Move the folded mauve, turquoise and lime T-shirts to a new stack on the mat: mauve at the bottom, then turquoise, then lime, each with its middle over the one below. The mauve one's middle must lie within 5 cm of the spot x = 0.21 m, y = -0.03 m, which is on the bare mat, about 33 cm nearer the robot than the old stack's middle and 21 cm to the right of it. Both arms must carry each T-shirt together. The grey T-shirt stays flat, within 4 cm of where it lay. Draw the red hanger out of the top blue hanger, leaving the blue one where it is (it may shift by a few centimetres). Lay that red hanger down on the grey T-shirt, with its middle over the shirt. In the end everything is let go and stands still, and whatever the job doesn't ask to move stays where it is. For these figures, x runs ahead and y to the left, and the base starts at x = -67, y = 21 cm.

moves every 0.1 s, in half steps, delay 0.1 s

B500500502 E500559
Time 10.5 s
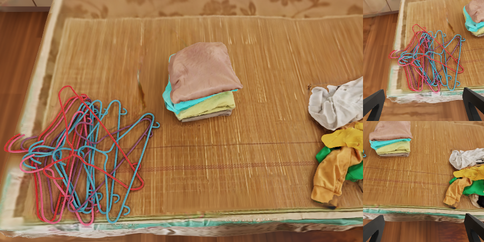C565 R570610245508561579598483504089e567581094 L428609242492560580599514499089e438581090 E500555

R498502498 L492498502 E500559
R496502498 L492498502 E500525
R496502498 L494498502
R498502498 L496498502
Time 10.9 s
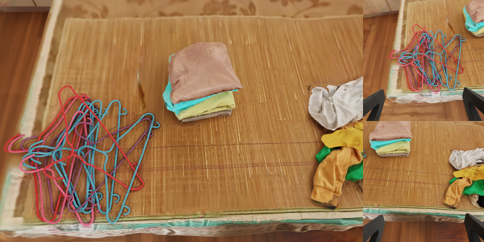C565 R570610245508561579598483504090e567581094 L428609242492560580599514499089e438581090 E500565

R464484511489496518461 L494482510492502484460
R427466524481492533461 L492466516483502465460
R407444539481492541475 L483448528481500459474
R402428549483492541500 L479432537485500462495
